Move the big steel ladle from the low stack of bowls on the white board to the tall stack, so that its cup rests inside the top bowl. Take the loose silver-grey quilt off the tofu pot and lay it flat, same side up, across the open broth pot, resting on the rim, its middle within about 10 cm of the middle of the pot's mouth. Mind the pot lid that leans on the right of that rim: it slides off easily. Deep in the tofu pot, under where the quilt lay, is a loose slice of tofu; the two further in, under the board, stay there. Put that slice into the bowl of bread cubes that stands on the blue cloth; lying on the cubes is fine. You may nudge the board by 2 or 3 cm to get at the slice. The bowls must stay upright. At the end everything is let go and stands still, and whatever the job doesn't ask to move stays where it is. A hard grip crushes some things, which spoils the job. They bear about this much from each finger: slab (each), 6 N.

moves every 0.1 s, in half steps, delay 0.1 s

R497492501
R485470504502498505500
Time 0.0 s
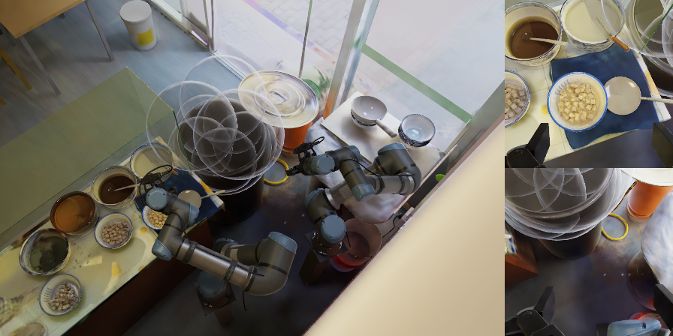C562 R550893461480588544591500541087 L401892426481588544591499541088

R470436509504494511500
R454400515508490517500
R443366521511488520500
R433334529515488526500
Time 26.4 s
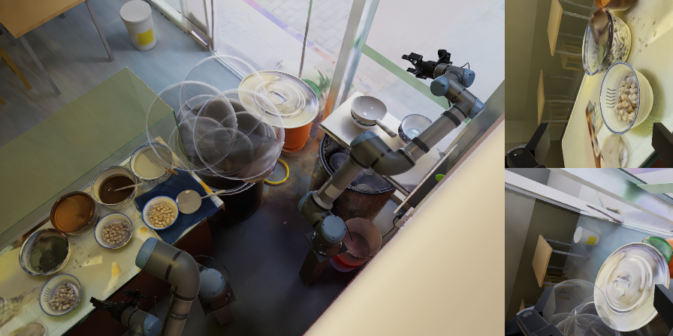C562 R677859584441543569553585493087 L336935326415535539539592502088

hold
hold
hold
R498510499500498496500
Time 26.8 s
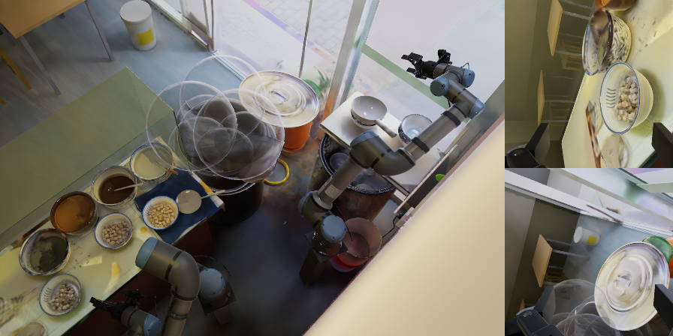C562 R677859584441543569553585492087 L336935326415535539539592502088

R492532494498492484500
R486564487497484468500
R478594480493474451500
R480618471492468438500
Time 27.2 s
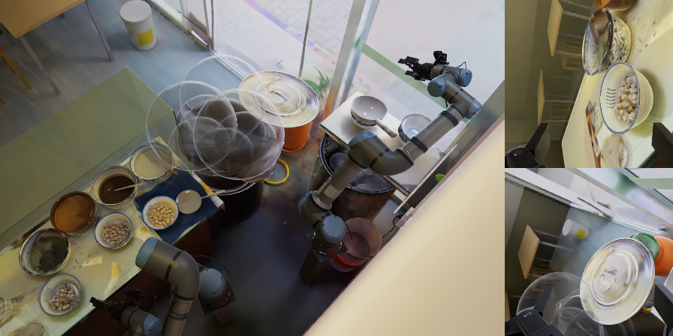C562 R676867582443551564563577495087 L336935326415535539539592502088

R484632462489464430500
R492638453489462425500
R499634447487460425500
R505624443487460429500
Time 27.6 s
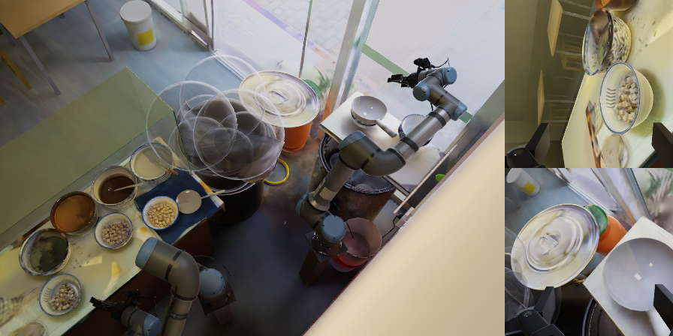C562 R674891576459577548590543508087 L336935326415535539539592502088

R509604445487464435500
R512582448486470446500
R510560458490476458500
R508536473494486473500
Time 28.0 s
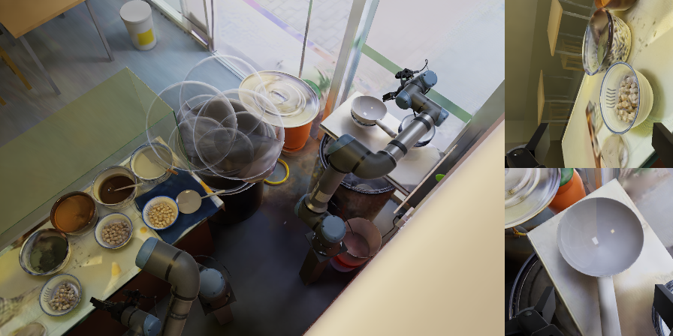C562 R675910566483592535596508527087 L336935326415535539539592502088

R503514488499494488500
hold
hold
hold
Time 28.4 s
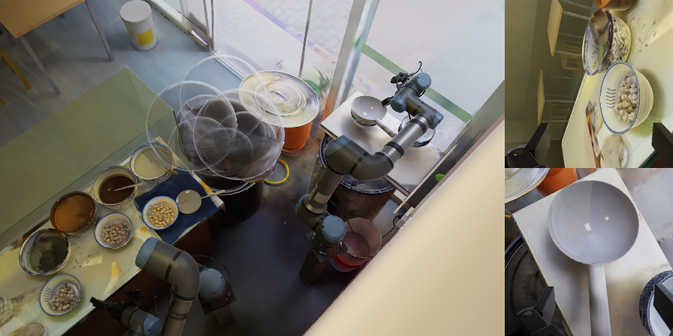C562 R676913563489594533595500531087 L336935326415535539539592502088

hold
R501510503
R507540510504500502500
R514586517509500504500
R516626518515500506500
R511650514517502505500
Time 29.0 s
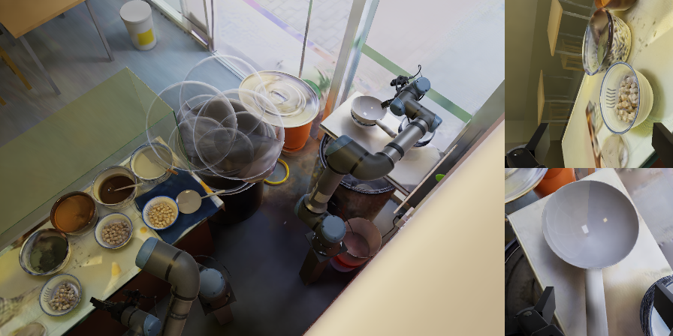C562 R677922565488592536595500531087 L336935326415535539539592502088

R502656505517502505500
R493652497517502505500
R485632489516500507500
R481604488513500506500
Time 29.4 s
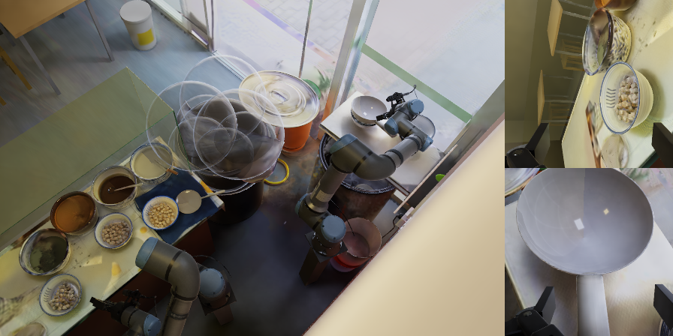C562 R677949566485587546595500530087 L336935326415535539539592502088

R487566490509500504500
R493532495
R499510497
hold
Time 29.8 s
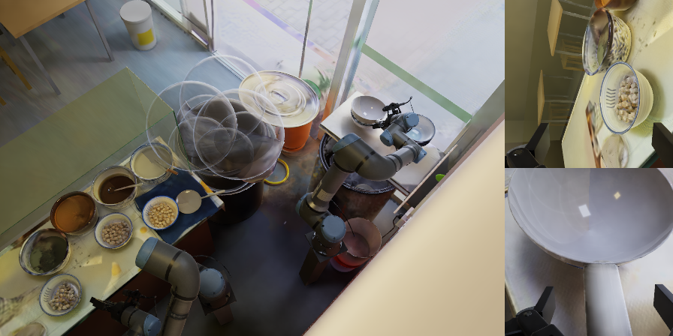C562 R675959565484584551595500530087 L336935326415535539539592502088

hold
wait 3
R500502500498500499460
R499504502498500499460
R499502502500500500460
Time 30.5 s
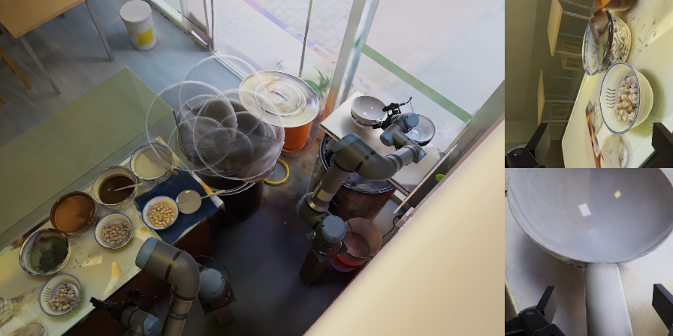C562 R675960565484585551595500530077 L336935326415535539539592502088

R499500502502500501460
R499498502503500499460
R500498500501500498460
R500498500500500500464
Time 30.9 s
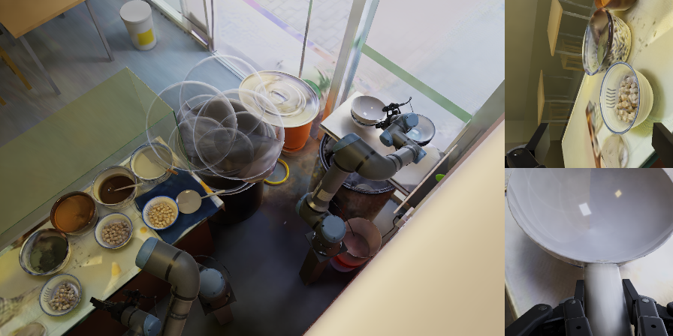C562 R675961565484585551595500530036 L336935326415535539539592502088

R500498500500500500463
R500498500500500500463
R502498501
hold
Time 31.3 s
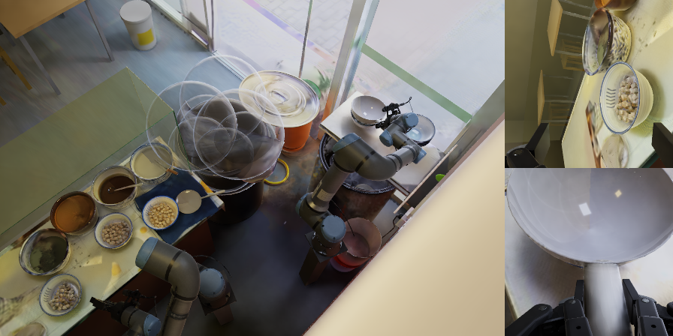C562 R675960565484585551595500530036 L336935326415535539539592502088

R501480503
R507430505
R508368508
R505328504
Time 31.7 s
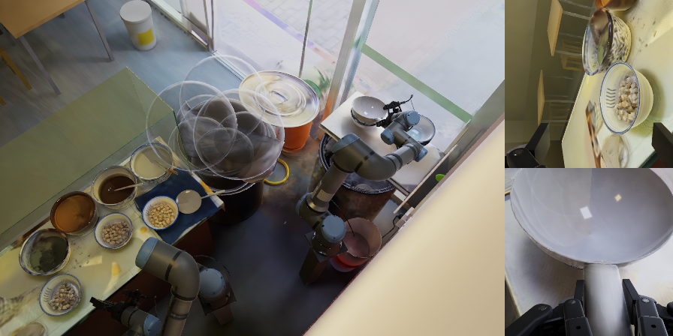C562 R676954565484585551595500530036 L336935326415535539539592502088

R496330498
R493376495
R495440496
R498484499
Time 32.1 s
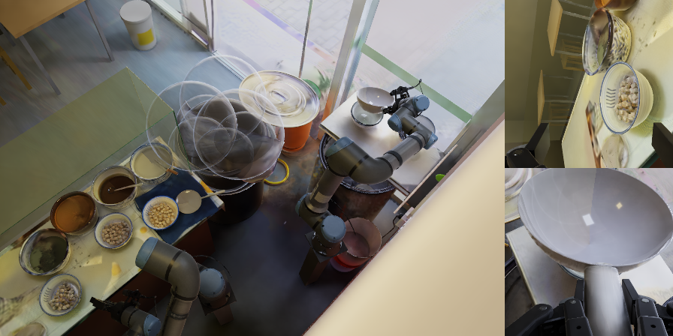C562 R675927565484585551595500530036 L336935326415535539539592502088

hold
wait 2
R505500498500504500490
R522504490501514498490
R545508478502528496490
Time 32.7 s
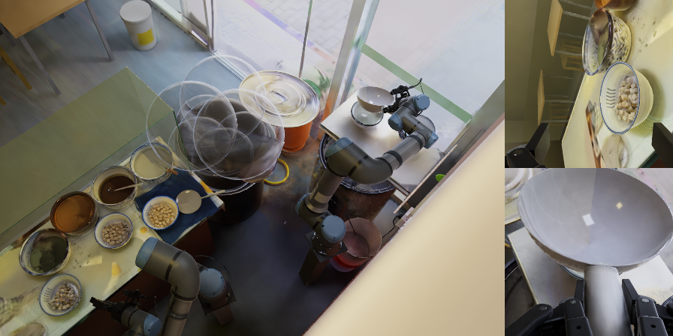C562 R676926565485585551596500529036 L336935326415535539539592502088

R566512463504542495490
R580512452507552494490
R588510443509562495490
R590508435513566495490
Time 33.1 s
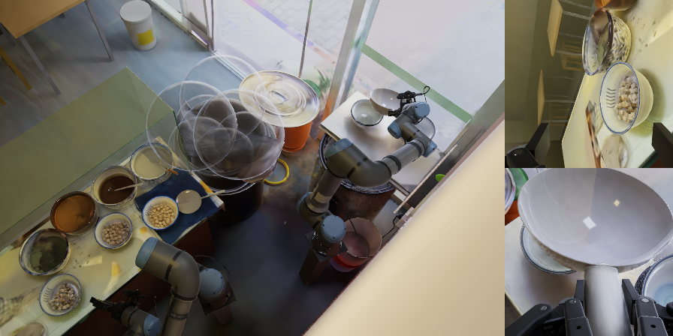C562 R688928558501583555600497503036 L336935326415535539539592502088

R587502427517568496490
R579498423519564495490
R567492427520560498490
R553492434520552498490
